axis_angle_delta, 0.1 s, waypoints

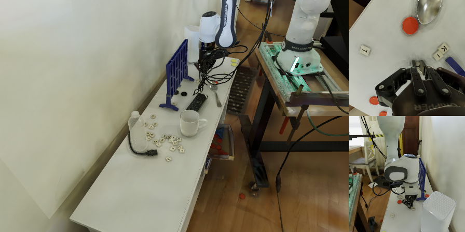R 403 -122 13, 1 0 -100, 89 45 0, 17. Camera 566 1070 825, 1 -72 -69, -100 0 -1

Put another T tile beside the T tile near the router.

position: -2.8 -1.8 3.7; rotation: 0.00 -0.01 -1.00 8.7; gripper: 0.0
